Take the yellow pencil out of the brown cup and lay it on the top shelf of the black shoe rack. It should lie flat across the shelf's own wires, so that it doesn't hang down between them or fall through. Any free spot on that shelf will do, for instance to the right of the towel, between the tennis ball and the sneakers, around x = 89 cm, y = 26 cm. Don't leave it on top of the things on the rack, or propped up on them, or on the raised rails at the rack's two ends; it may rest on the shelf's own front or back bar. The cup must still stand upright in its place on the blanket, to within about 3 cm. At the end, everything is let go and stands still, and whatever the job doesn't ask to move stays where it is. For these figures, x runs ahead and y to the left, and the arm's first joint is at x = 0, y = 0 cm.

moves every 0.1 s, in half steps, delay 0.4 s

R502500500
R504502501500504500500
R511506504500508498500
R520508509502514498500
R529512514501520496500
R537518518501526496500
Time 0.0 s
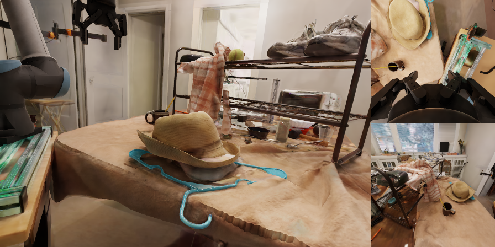C512 R437479400497600501431499427085

R546522523503532493500
R553528528503538493500
R558532533505542491500
R563536540507546491500
R566538546507550491500
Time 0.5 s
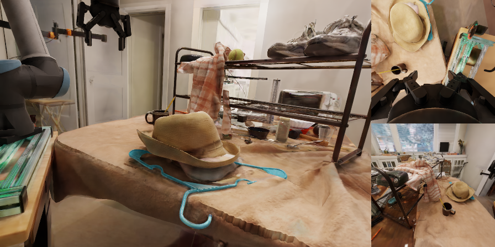C512 R440479401499600502426500433085

R569542554509554492500
R572544559511558492500
R573548565513562492500
R574550571515564492500
R573552577517566493500
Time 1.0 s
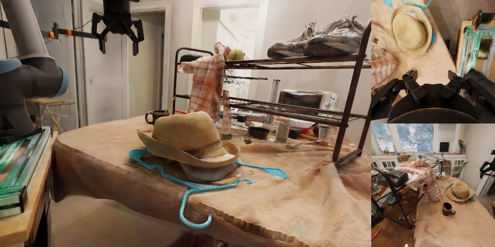C512 R450483405505600503413506451085

R570554584519566493500
R567556590521568494500
R564556595522568496500
R560556598524568498500
R555556600526566498500
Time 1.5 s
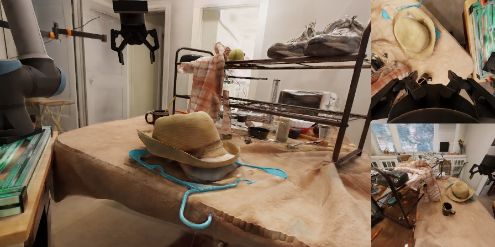C512 R461489415512599507402513482085

R549556603526566500500
R543556604529564501500
R537556605529562503500
R533556604529560503500
R527554603527556506500
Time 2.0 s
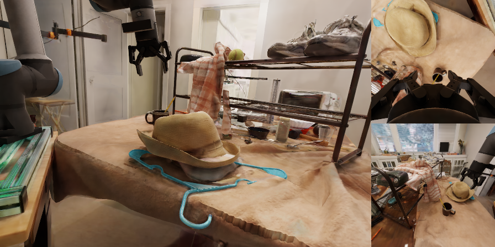C512 R472496428518597513403516518085

R520552600527554506500
R516550597528550508500
R511546591526548508500
R506544586526544510500
R503540579524540508500
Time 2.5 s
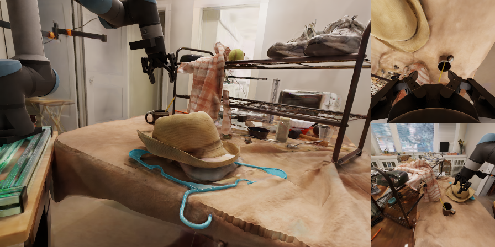C512 R478503443524595520414510550085

R499538571522534509500
R498534563518530509500
R497530553515524508500
R495524543511520508500
R495520531509514507500
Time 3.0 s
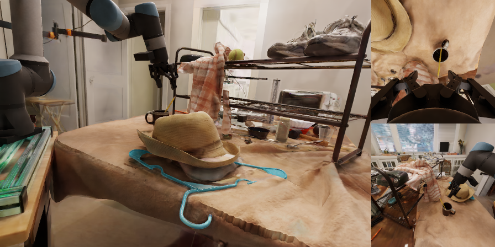C512 R481509457527593527429500570085

R493516519505508505500
R494512511503504504500
R493510507
R494508503
R494508503
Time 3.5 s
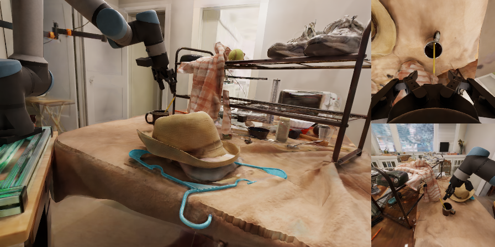C512 R481512464527591531438492578085

R494508501
R496506501
R496504501
hold
hold
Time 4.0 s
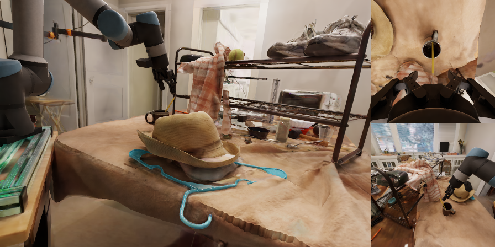C512 R481513465527591531439491579085

hold
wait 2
R504508501500500500460
R507516505500500500460
R507524507500500500460
R509528507
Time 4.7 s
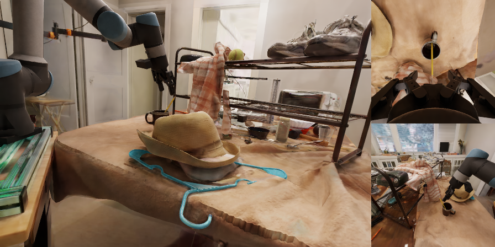C512 R480514465526591531439491579085

R507530507500500500460
R507530507500500500471
R507528507500500500483
R505526505500500500483
R505522505500500500494
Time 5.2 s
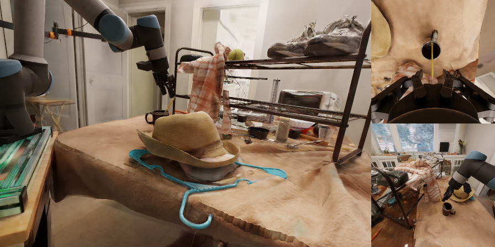C512 R481516466526591531439491579051

R505520503
R505518503
R505518503
R503516504
R503516504
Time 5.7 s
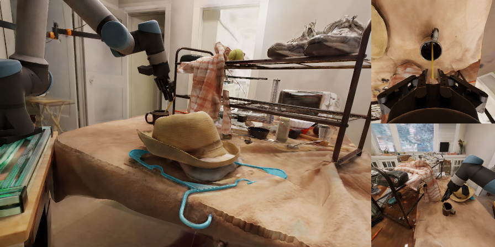C512 R482520467526591531439491579028

R502514502
R502512502
R502510502
R502510502
R502510502
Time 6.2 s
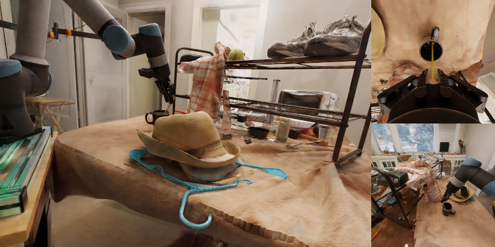C512 R483522467526591531439491579027

R502510502
R502510502
R502508502
R502508502
R502508502
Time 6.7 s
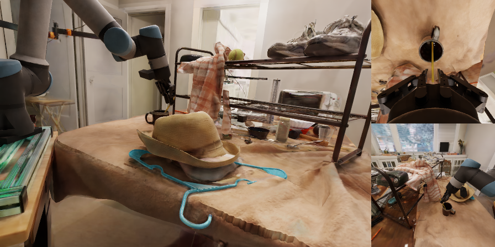C512 R483523468526591531439490579027

R502508502
R502508502500500500473
R502508502500500500473
R502506500500500500473
hold
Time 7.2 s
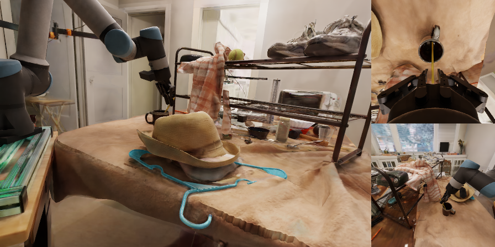C512 R483524468526591531439490579027

R500502500500500500486
R500502500500500500493
R500502500500500500493
R502490502500500500493
R505478503
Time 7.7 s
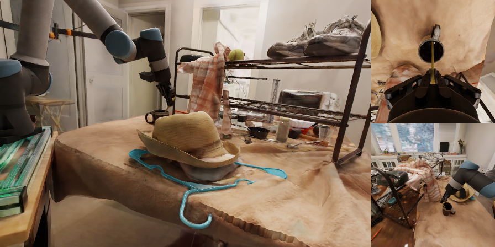C512 R483525468527591531439491579007

R509468505
R511456506
R513450508
R515446508
R515444508
R517444507
R517442507
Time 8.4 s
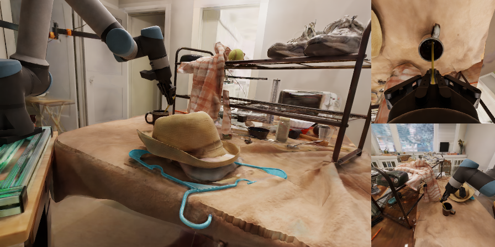C512 R484523469526591531439490579007

R517442507
R517440507
R517440507
R515440508
R515440506
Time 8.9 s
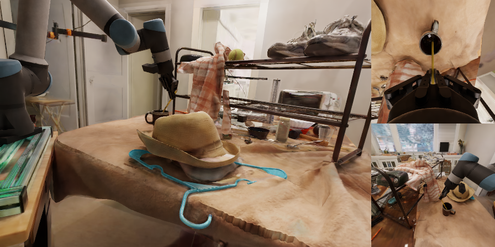C512 R486516470526591532439490579007

R515440506
R515442506
R515442504502508500493
R514440502507514503493
R514440500509520507493
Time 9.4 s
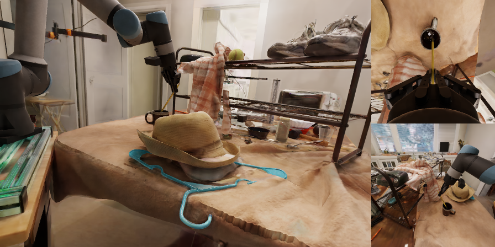C512 R488509471526591532439490579007

R514440498514532512493
R513440494519542515493
R513442490521552519493
R512444486524558520493
R511446482526560522493
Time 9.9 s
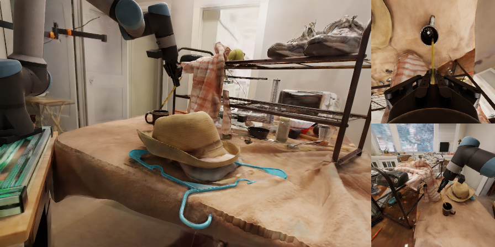C512 R489502471526591532443487581007

R511446480526562522493
R511448478526562522493
R510450476526562522493
R508450472528562522493
R507452470528562522493
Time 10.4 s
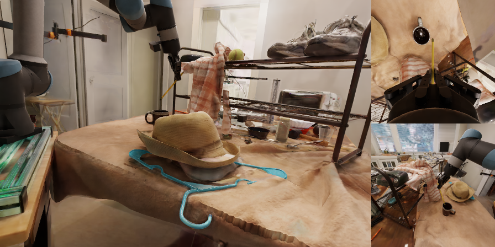C512 R491495470525590535467473591007

R505452469528562522493
R505454469526562522493
R505456469526560522493
R503458469526560524493
R503458467526560524493
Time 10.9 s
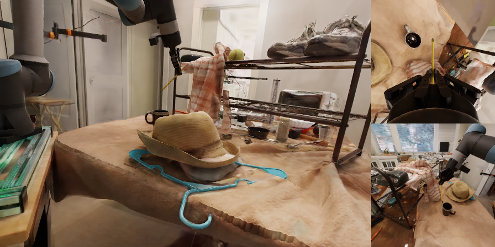C512 R492489467526588540501459591007

R503458467526562524493
R503458467526562522493
R503458467526562522493
R503460467528562522493
R503460467528562524493
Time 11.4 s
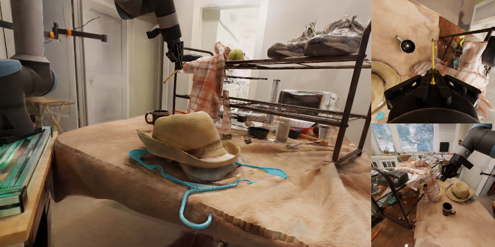C512 R492484463528586543534449579007

R503460467528562524493
R503460467528562524493
R501462467526562524493
R501462467526562524493
R501462467526560524493
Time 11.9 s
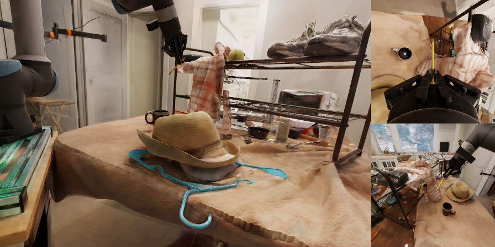C512 R493479458532583545563446556007

R501462467526560524493
R501462467526560524493
R501460467526562524493
R503460467526562524493
R503460467526562522493
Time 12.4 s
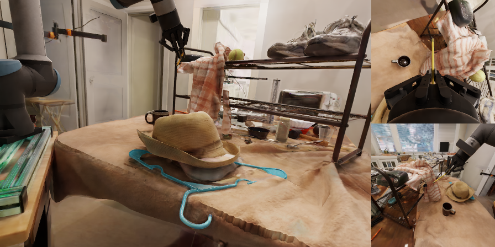C512 R493474454536581546583450525007

R503458467526562522493
R503458467526562522493
R502456465526562522493
R502456465526562522493
R502456465526562522493
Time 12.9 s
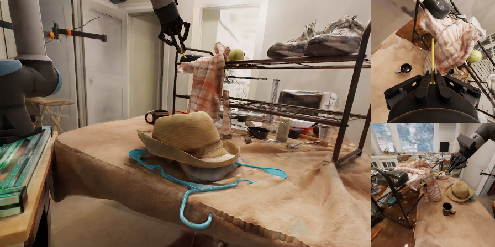C512 R494469449539580545591460491007

R504456465526562522493
R504456465526562522493
R504456465526562522493
R502456465526560522493
R502454463526556520493
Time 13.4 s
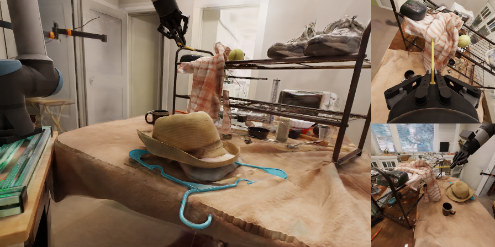C512 R494464445543579542587475458007

R502454463521548517493
R502454463516538514493
R501462471510526509493
R501470480507516505493
R502478488502510502493
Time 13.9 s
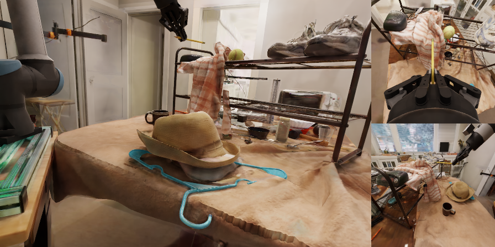C512 R495459440546579539572493431007

R501484492
R501486494
R499488496
R499490496
R500492498
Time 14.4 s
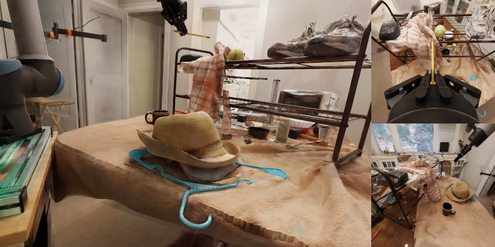C512 R495456436547580538562500422007

R500496498
hold
hold
hold
hold
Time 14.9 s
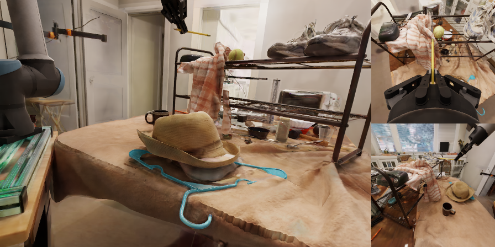C512 R495454436548580537561500421007

R511500502
R541492503
R588484506
R642478513
R696480521
R741490534
R697498531
R716516542
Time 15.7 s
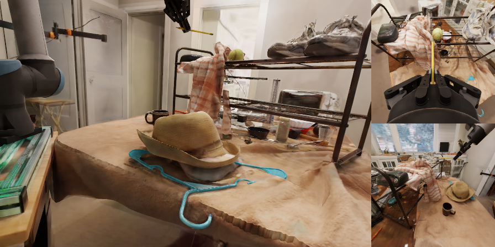C512 R499453436548579537561500421007

R726536554500498500493
R742558568
R692554558
R685570565
R665578568
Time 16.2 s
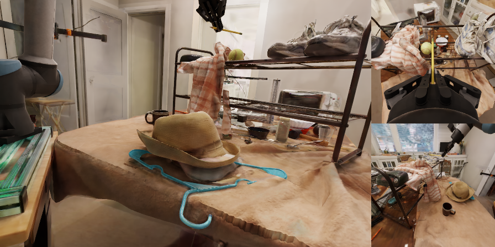C512 R529451439548580537561500421007

R649580567
R619570558
R580554542
R547536529
R523524519
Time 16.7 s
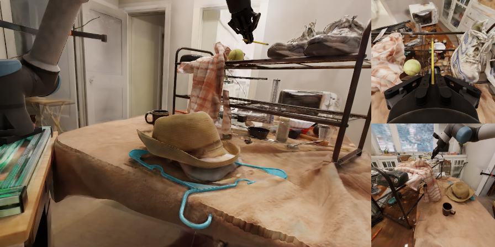C512 R559458448548579537561499421007

R512516510
R505512507
R503510506
R501508506
R501506504
